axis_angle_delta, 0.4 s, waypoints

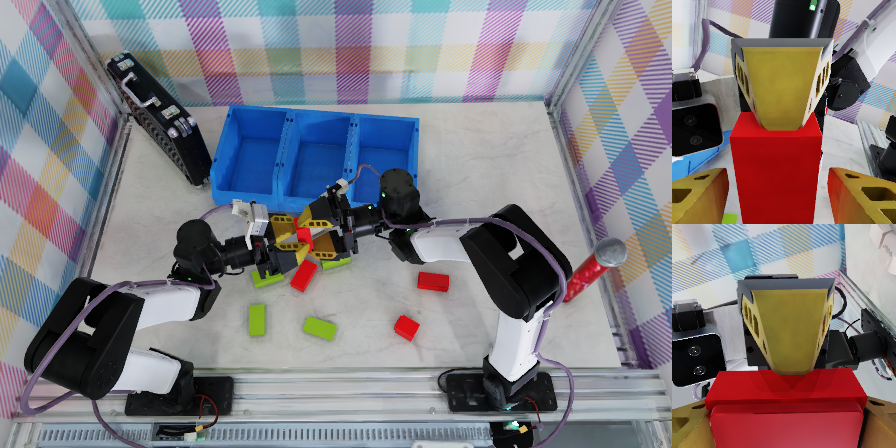R 245 56 195, -26 97 -2, -25 -9 -96, 63. L 245 66 192, 26 -97 0, -93 -25 27, 52. Camera -165 -12 950, 50 1 -87, -1 -100 -2

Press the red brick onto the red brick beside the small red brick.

right position: 0.0 0.0 0.0; rotation: 0.93 0.27 -0.25 0.9; gripper: 2.2
left position: 0.0 0.0 -0.1; rotation: 0.77 0.04 -0.64 0.4; gripper: 5.3
